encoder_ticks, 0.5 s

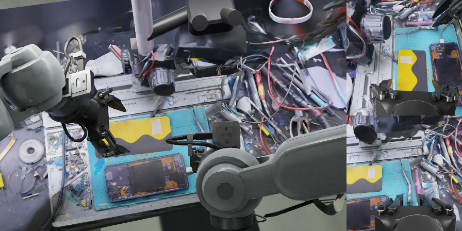R joints 33 47 -90 126 140 14 71, 416 -126 46, 47 -4 -88, -10 -100 -1, 30. L joints -26 -53 77 -89 -41 30 45, 486 34 45, 1 -45 -89, -100 4 -3, 89. Camera 111 -2 955, 40 -6 -92, -16 -99 0
2422,2583,1024,3487,3641,2207,2851,30,1753,1450,2919,1041,1580,2386,2556,89

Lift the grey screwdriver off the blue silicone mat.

2431,2601,993,3467,3645,2218,2823,29,1743,1437,2955,1050,1555,2367,2529,89
